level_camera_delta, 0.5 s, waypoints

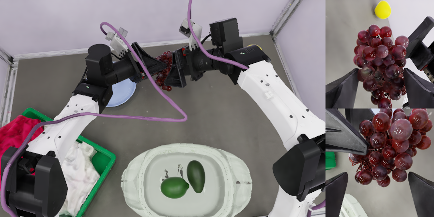R 37 574 347, -79 56 26, 56 48 67, 86. L -17 574 377, 78 23 58, 44 -87 -24, 62. Camera 757, 0 93 38, 100 0 0

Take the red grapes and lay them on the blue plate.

R569461481499500499501 L498499500501500501459
